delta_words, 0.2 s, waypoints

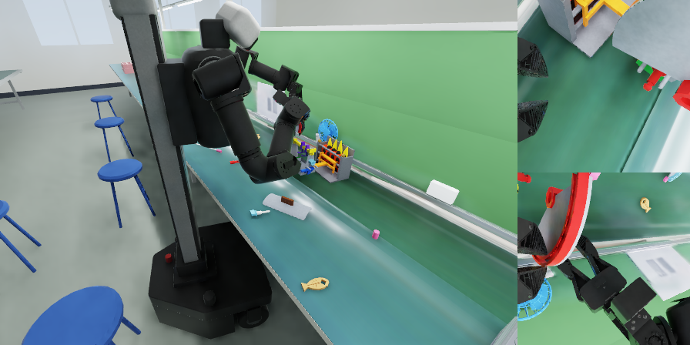R 198 387 1163, 16 45 88, 65 -72 25, 11. L 219 509 1282, 6 97 -25, -86 18 47, 25. Camera 647, 0 51 86, 100 0 0

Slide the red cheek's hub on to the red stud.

R right 10 down 70 away 40 tipnear 8 ccw 2 tipleft 13 close 11 L right 1 close 1
